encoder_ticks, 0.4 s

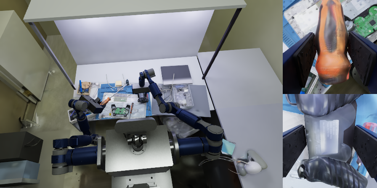R joints -36 119 105 -34 -30 85 13, 530 -61 27, 6 0 -100, 5 -100 0, 56. L joints -107 -105 106 -135 -6 127 23, 418 248 130, 37 -37 -85, -71 -71 0, 38. Camera -172 -12 1258, 50 -3 -86, -9 -100 -1
1640,3403,3242,1665,1707,3013,2202,56,830,852,3253,512,1980,3499,2305,38

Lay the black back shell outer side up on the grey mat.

1589,3436,3211,1475,1694,3136,2236,16,830,852,3253,512,1980,3499,2305,4
